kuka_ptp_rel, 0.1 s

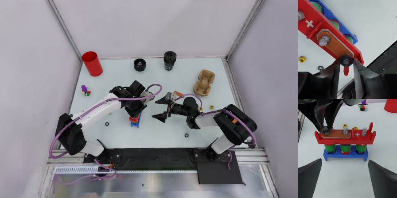R joints 36 90 23 64 -42 -2, 231 5 150, 20 98 -4, 98 -20 0, 87. L joints -43 82 67 -58 3 11, 203 121 149, 19 -25 -95, -81 -59 -1, 24. Camera -183 30 969, 51 1 -86, 0 -100 -2

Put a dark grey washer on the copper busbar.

R: GRIP(87.8)
L: PTP_REL {A1 0.11, A2 0.17, A3 -0.89, A4 1.13, A5 0.19, A6 0.11}
L: GRIP(11.0)
